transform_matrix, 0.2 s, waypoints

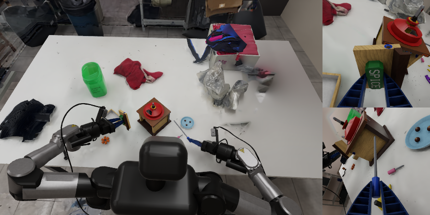R 293 -176 83, 46 84 -28, 37 -47 -80, 14. L 377 233 126, 61 -67 -42, -57 -74 35, 28. Camera -130 -32 1051, 55 3 -83, 5 -100 0
right matrix: 0.808 0.366 0.461 0.293 -0.267 -0.470 0.841 -0.176 0.524 -0.803 -0.283 0.083; gripper: 0.014
left matrix: 0.547 -0.574 0.610 0.377 -0.030 -0.741 -0.671 0.233 0.837 0.349 -0.422 0.126; gripper: 0.028

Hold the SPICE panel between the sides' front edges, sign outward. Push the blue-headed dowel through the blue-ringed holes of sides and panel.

right matrix: 0.829 0.347 0.439 0.287 -0.271 -0.438 0.857 -0.167 0.490 -0.829 -0.269 0.085; gripper: 0.000
left matrix: 0.593 -0.520 0.615 0.373 0.082 -0.721 -0.688 0.219 0.801 0.459 -0.385 0.123; gripper: 0.000
